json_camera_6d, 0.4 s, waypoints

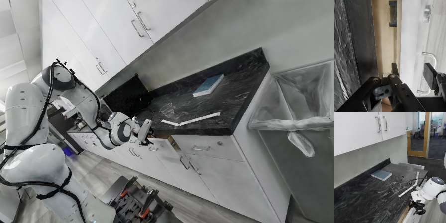R -96 198 1105, 60 50 63, -35 87 -35, 42. Camera 382, -53 -79 -30
{"arm": {"position": [-0.096, 0.198, 1.105], "rotation": [0.718, 0.013, -0.696, -0.353, 0.868, -0.349], "gripper": 0.042}}

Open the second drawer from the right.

{"arm": {"position": [-0.090, 0.204, 1.108], "rotation": [0.714, 0.018, -0.700, -0.357, 0.870, -0.341], "gripper": 0.042}}
